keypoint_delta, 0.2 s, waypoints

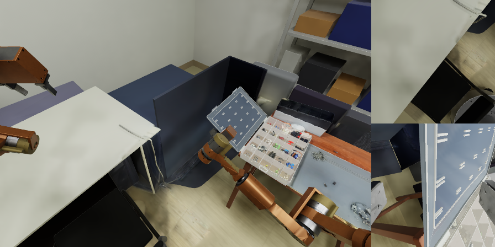R 173 627 526, 39 53 75, 66 -73 17, 60. L -454 320 449, 3 94 34, 100 -2 -2, 84. Base. Camera 728, 0 72 70, 100 0 0

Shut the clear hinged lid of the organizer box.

R484512507504487514505475505 L500500500500500500500500500 B500500500
